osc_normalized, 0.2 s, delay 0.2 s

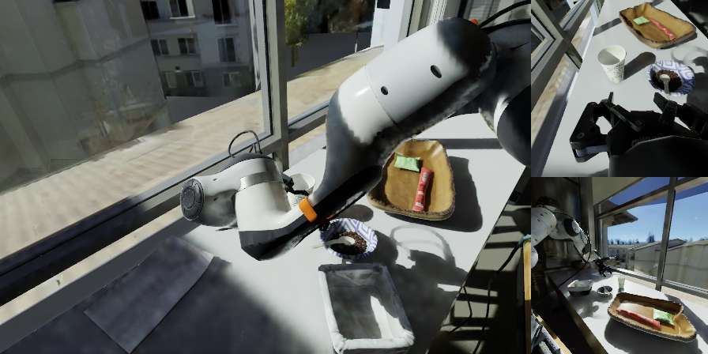R 656 49 110, -6 -76 -65, -98 18 -12, 88. Camera 333 566 645, 48 -67 -56, -83 -55 -7

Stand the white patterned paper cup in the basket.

[0.020, -0.073, -0.067, -0.029, 0.022, 0.025, -1.00]
